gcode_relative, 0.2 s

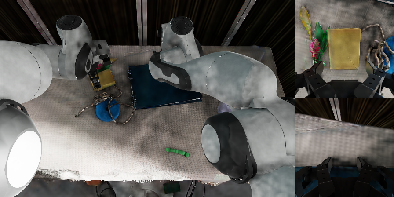R 739 -39 20, 25 7 -97, 27 -96 0, 51. L 585 257 64, -1 0 -100, -89 -45 1, 85. Camera 201 4 851, 37 3 -93, 9 -100 1

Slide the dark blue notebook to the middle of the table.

T1 G91 G1 X-22.9 Y-10.8 Z0.3 A-0.1 B0.4 C-3.5 S51.0
T2 G91 G1 X-1.1 Y-0.1 Z-15.4
